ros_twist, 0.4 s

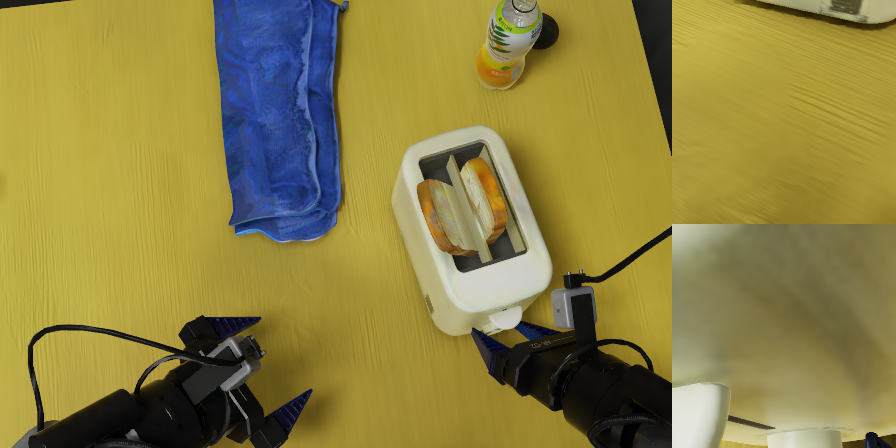R 288 -185 63, 64 40 -65, 13 -90 -42, 61. L 286 81 100, 39 -73 -56, -88 -47 0, 103. Camera 161 33 1082, 27 -4 -96, -14 -99 0

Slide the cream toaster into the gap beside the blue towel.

right_twist: {linear: {x: 0.056, y: 0.017, z: 0.000}, angular: {x: 0.00, y: 0.01, z: -0.07}}
right_gripper: {position: 0.060}
left_twist: {linear: {x: 0.000, y: 0.000, z: 0.000}, angular: {x: 0.00, y: 0.00, z: 0.00}}
left_gripper: {position: 0.103}
